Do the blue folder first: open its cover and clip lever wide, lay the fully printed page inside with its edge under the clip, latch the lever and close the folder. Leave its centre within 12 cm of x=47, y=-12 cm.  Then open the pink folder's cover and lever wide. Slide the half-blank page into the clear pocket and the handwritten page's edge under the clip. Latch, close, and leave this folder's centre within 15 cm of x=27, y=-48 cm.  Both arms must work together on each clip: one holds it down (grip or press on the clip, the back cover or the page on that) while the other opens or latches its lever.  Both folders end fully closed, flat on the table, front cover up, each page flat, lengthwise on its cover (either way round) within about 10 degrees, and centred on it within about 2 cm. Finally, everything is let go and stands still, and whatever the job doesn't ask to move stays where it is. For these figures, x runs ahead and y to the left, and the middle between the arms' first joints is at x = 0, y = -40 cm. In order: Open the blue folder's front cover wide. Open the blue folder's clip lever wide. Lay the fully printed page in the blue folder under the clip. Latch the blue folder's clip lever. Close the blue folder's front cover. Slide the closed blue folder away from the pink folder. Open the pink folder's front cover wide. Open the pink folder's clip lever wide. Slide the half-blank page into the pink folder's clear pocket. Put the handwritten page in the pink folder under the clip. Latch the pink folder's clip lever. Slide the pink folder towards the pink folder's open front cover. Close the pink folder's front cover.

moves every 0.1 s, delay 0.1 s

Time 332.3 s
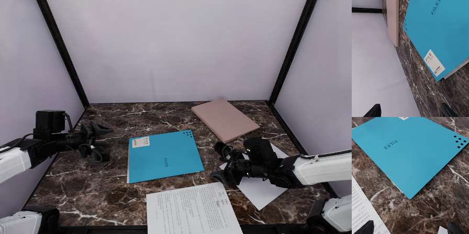C539 R530646356435561546558500582084 L434614370568547557465588469065

R474510516503500503500
R472499518505500506500
R470498520505501507500
R477498514504501506500
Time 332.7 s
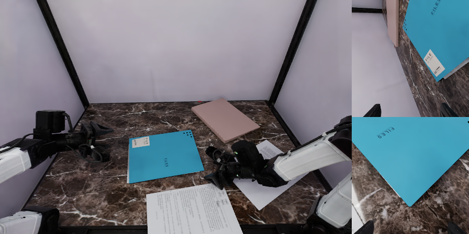C539 R525655359437564544557499582084 L434615370568547557465588469065

R481498511503501506500
R483496510503501506500
R483498510503501505500
R484499508502501504500
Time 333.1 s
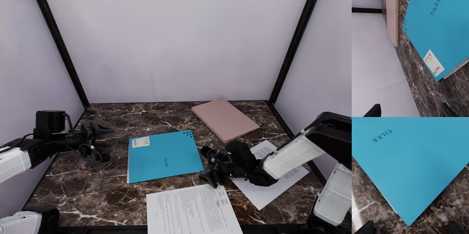C539 R521657362436562545557499582084 L434615369568547557465588469065

R486498506502501504500
R489501505501501503500
R491503504
R492506503
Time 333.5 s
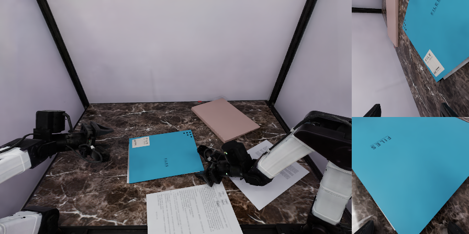C539 R518658365434559547557499582084 L434615369568547557465588469065

R494506501
R497506499
R499506497
R500506496
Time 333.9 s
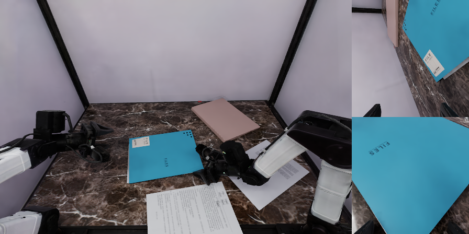C539 R516658366433557548558499582084 L434615369568547557465588469065

R500506496
R500506496
R500506496
R501506497
R502506497
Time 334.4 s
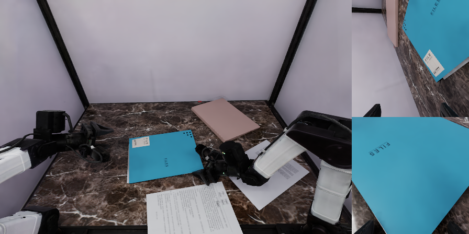C539 R515658366433557548558499581084 L434615369568547557465588469065

R502506497
R502506497
R498506500
R494505502
R491505505
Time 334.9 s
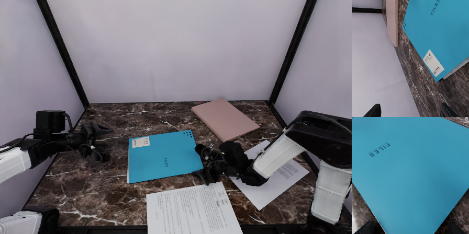C539 R515658366433557548558499581084 L434615369568547557465588469065

R491505506
R491505506
R491505506
R491505506
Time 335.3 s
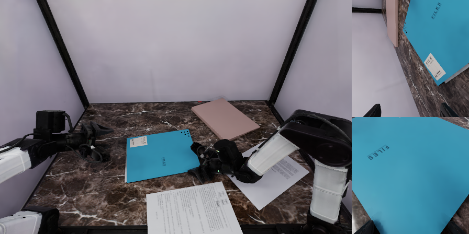C539 R511658369433557548558499581084 L434615369568547557465588469065

R491505506
R491505507
R491505507
R491505507
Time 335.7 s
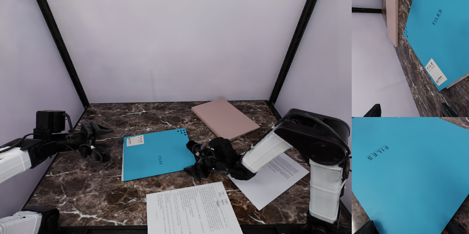C539 R507658371433557548558499582084 L434615369568547557465588469065

R491505507
R491505507
R491505507
R491505507
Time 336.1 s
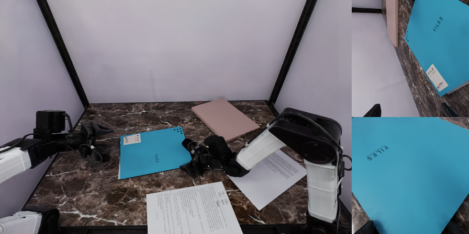C539 R503658374433557548558499582084 L434615369568547557465588469065

R491505507
R492505506
R494505505
R495505504
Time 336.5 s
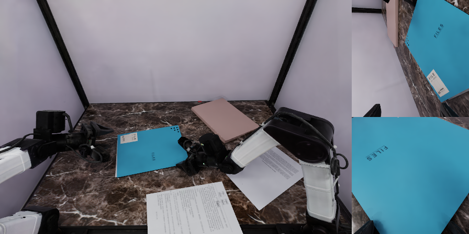C539 R499658377433557548558499582084 L434615369568547557465588469065

R496505504
R495504504
R495505504
R497505503
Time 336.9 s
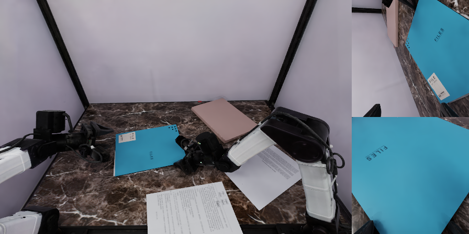C539 R496658378433557548558499582084 L434615369568547557465588469065

R500504502
R502505500
R503505500
R503505500
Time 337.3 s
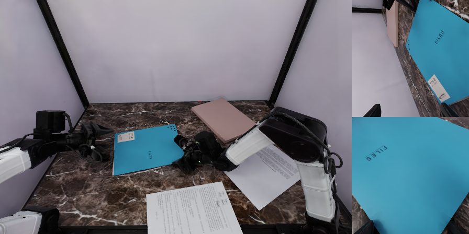C539 R495658379433557548558500582084 L434615369568547557465588469065

R503505500
R503505500
R503505500
R503504499
R498504502
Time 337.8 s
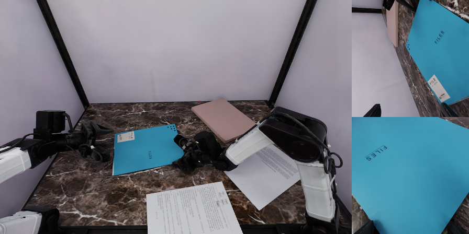C539 R495658379434558548558500582084 L434615369568547557465588469065

R494504505
R490504508
R489504508
R489504507
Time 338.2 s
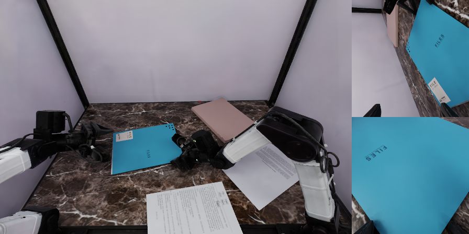C539 R493658381434558547558499582084 L434615369568547557465588469065

R489504507
R488504507
R488503506
R488503506
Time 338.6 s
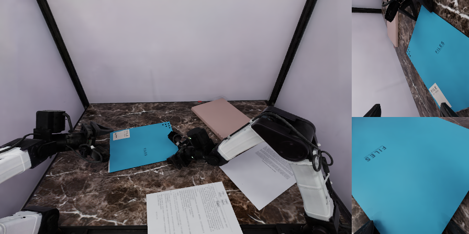C539 R489658385434558547558499582084 L434615369568547557465588469065

R488503505
R487503506
R486503506
R486503506
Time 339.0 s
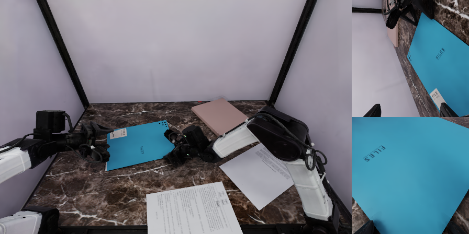C539 R485658388434558547558499582084 L434615369568547557465588469065

R487503506
R487503505
R487503505
R487503506
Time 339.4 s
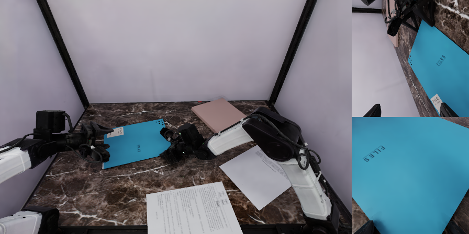C539 R480658391434558547558499582084 L434615369568547557465588469065

R486503506
R486503506
R486502506
R486502506
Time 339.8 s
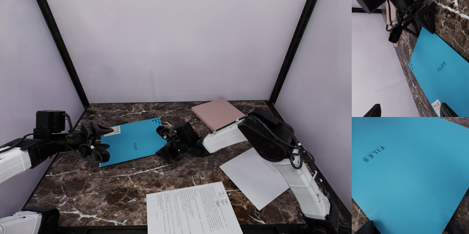C539 R476658394434558547558499582084 L434615369568547557465588469065

R486503506
R486502506
R486502506
R486502505
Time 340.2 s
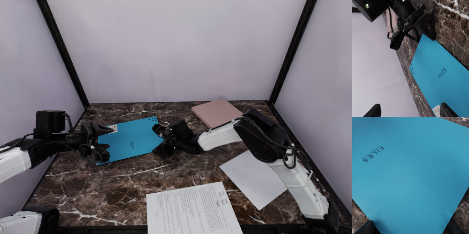C539 R472658397434559547558499582084 L434615369568547557465588469065

R486502506
R486502506
R486502506
R486502506
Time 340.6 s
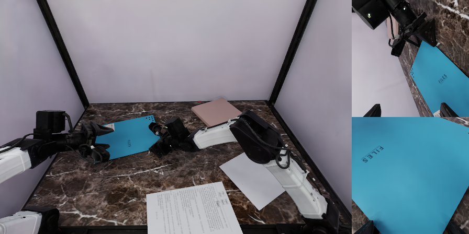C539 R468658400434559547558499581084 L434615369568547557465588469065

R485502506
R485502506
R485502506
R487502505
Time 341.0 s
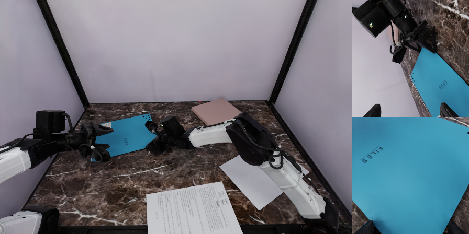C539 R463658403434559547558499581084 L434615369568547557465588469065

R488502504
R490502503
R490502502
R490502502
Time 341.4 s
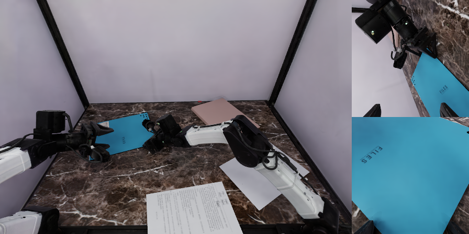C539 R460658405434559547558499581084 L434615369568547557465588469065

R490501502
R491501501
R494501500
R496502498
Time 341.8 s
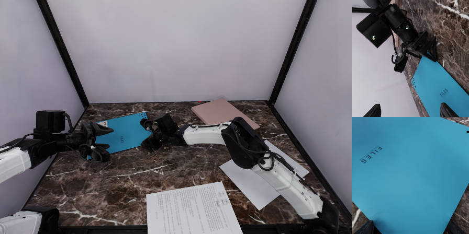C539 R458658406435559547558499581084 L434615369568547557465588469065

R497501498
R498502498
R497501498
R498502498
R498501498
R498501498
R498501498
R498501498
R498501498
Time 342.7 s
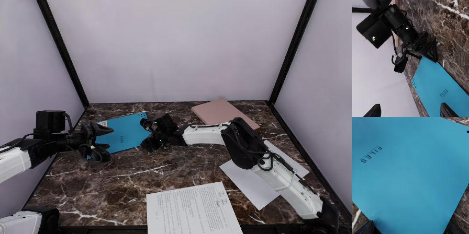C539 R457658406435559547558499581084 L434615369568547557465588469065

R498502498
R499501498
R499502498
R499502498
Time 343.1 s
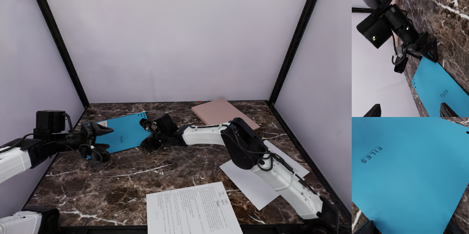C539 R457658406435559548558499581084 L434615369568547557465588469065

R499502498
R506495494
R513489489
R521476484
R527461481
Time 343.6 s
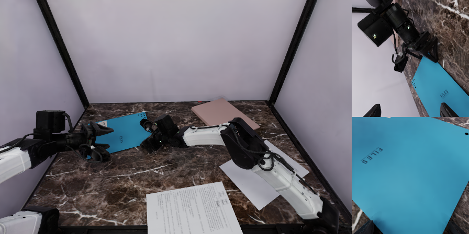C539 R458658405434557548559499581084 L434615369568547557465588469065

R531451483497501500500
R531442488497503503500
R534438496495509510500
R536434503493514517500
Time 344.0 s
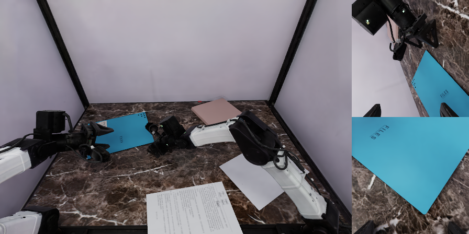C539 R467658397439566544558500581084 L434615369568547557465588469065

R538432510492519522500
R524433517497516522500
R523430522498517525500
R526431521497518526500
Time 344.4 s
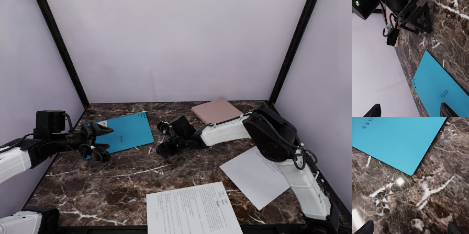C539 R479655393442569543568513572084 L434615369568547557465588469065

R536434516494519527500
R526433518498515525500
R526430520499516527500
R527432519499517527500
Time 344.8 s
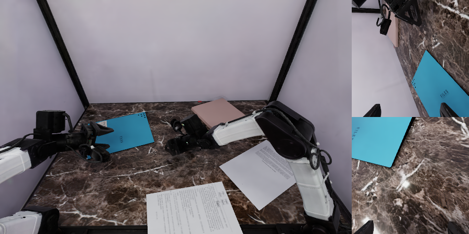C539 R489653393442567546577527558084 L434615369568547557465588469065

R523440514500513524500
R528439516499514524500
R531438517499515526500
R527441515500513523500
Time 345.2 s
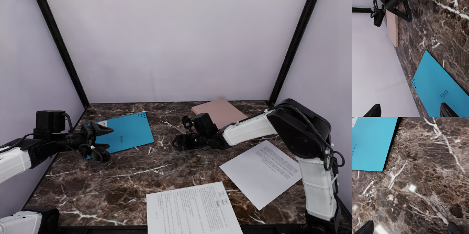C539 R498650392441565548580540544084 L434615369568547557465588469065

R531441515500514524500
R532440515500515525500
R528446512501513523500
R533446513500514524500
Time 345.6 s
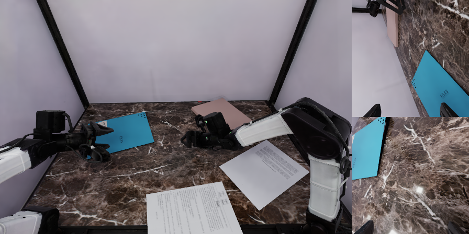C539 R509647392441563551580552529084 L434615369568547557465588469065

R534446514500514525500
R529449512501512523500
R533449513501513523505
R534449512501514525505
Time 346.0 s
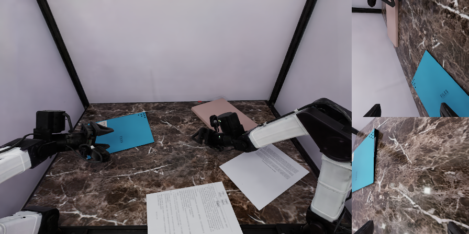C539 R520645392441560554576563513085 L434615369568547557465588469065

R529452510502511522500
R535453511501513523500
R535453511501513524500
R529456509503511521500
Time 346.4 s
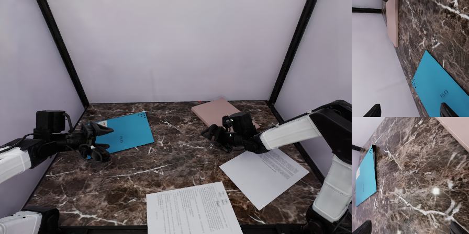C539 R530644392441557557569573498089 L434615369568547557465588469065

R533458509502512522500
R533458509502512523500
R528459508503510521500
R530460510503511521500
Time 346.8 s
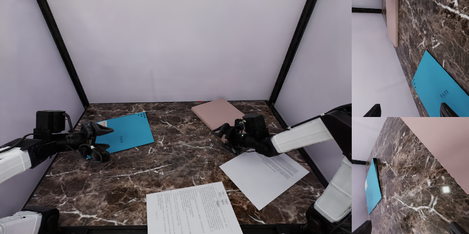C539 R541643391442555560557580482089 L434615369568547557465588469065

R524460510505509520500
R524462508505509519500
R520463508506507516500
R516461508507506515500
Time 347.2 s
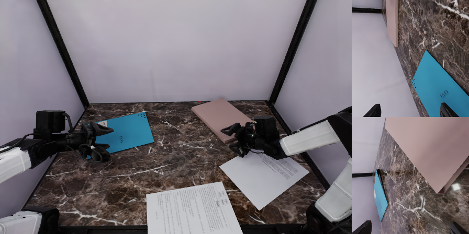C539 R549644391442552563545585471089 L434615369568547557465588469065

R513461508508505514500
R514463508508505513500
R514465508509505512500
R513465508509504511500
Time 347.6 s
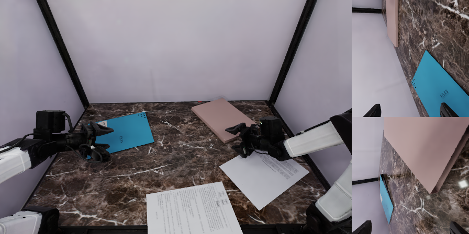C539 R553643391442550564536586465089 L434615369568547557465588469065

R512465508509504511500
R512464509509504510500
R511464509510504509500
R509464508511502508500
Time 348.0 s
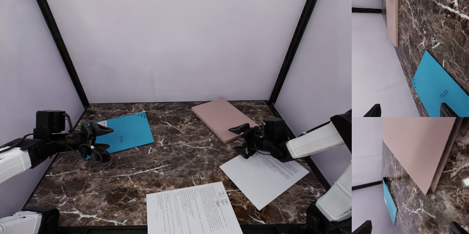C539 R555643391442549565530587461089 L434615369568547557465588469065

R506464508511501507500
R505464508512501506500
R504465508512501505500
R504465508512501505500
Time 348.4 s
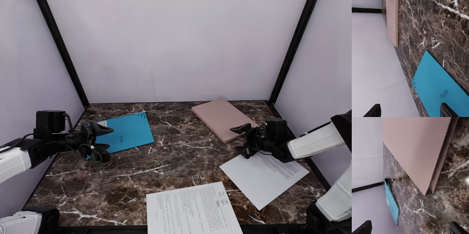C539 R556643391442548566528588461089 L434615369568547557465588469065

R504465508512501505500
R503468508511501504500
R502477505508500503500
R500489502504500501500
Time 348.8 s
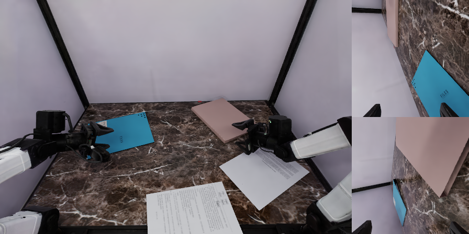C539 R557636393441540570524592468089 L434615369568547557465588469065

hold
R500502499
R500503499
R500503499
R500503500
R501502500
R500502500
R500502500
hold
R501502500
R501502500
R501502500
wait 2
R497514506
R494523511
R494525512
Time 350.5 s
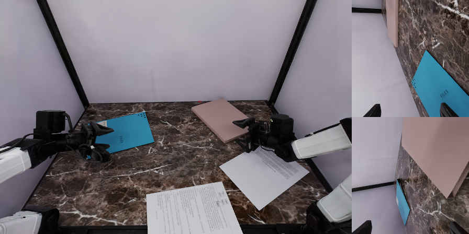C539 R557636394441539571524592470089 L434615369568547557465588469065

R493522514
R492508516505500501500
R491504518507500502500
R492499516506500502500
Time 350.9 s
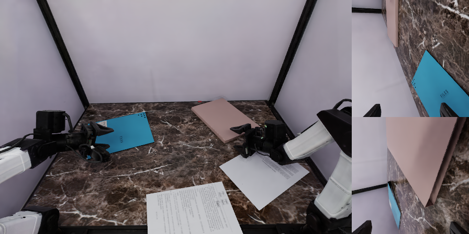C539 R557646395442543569525590465089 L434615369568547557465588469065

R492497514506499502500
R493495513506499502500
R493500511505499502500
R494501509504499501500
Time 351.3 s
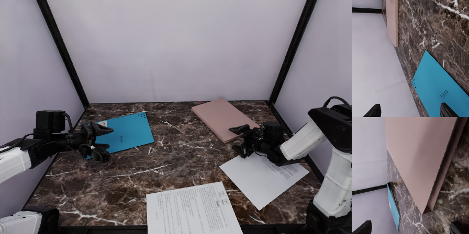C539 R556648397442541570524591466089 L434615369568547557465588469065

R494503508503499501500
R494506506
R494509505
R495509504
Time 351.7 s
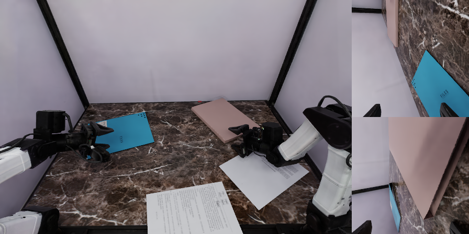C539 R556648398441538571524592470089 L434615369568547557465588469065

R496510502
R496510501
R496510501
R496510501
